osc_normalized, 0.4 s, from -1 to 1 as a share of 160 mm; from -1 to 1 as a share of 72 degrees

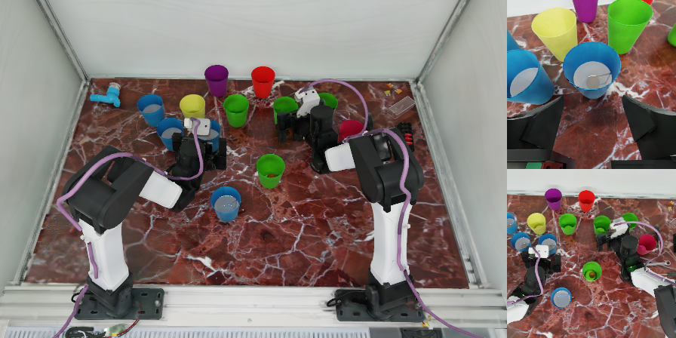R 523 -123 60, 88 37 -30, -39 92 0, 90. L 424 132 57, 95 -11 -31, -12 -99 -1, 90. Camera -170 -6 923, 52 0 -86, 1 -100 1

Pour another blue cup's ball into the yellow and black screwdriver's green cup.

[0.148, 0.051, -0.061, 0.002, 0.000, -0.004, -0.99, 0.146, -0.019, -0.070, 0.001, 0.003, 0.001, -1.00]
